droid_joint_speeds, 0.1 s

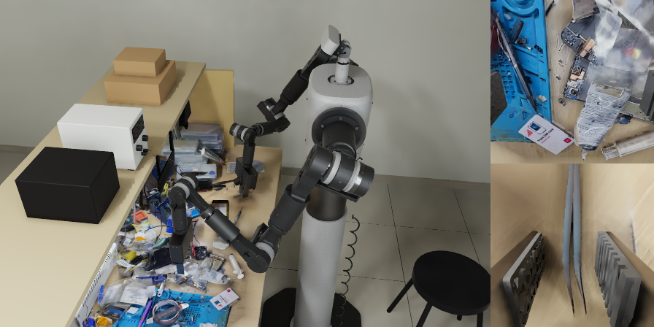R joints -60 81 34 -100 28 103 29, 356 -103 14, 10 6 -99, 54 -84 0, 30. L joints -111 -90 103 -109 -4 131 -15, 482 439 118, -1 2 -100, 0 -100 -2, 80. Camera 111 1552 1314, 12 -82 -56, -99 -14 0

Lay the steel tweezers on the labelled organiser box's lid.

[0.00, 0.00, 0.00, 0.00, 0.00, 0.00, 0.00, 1.00, 0.00, 0.00, 0.00, 0.00, 0.00, 0.00, 0.00, 0.00]
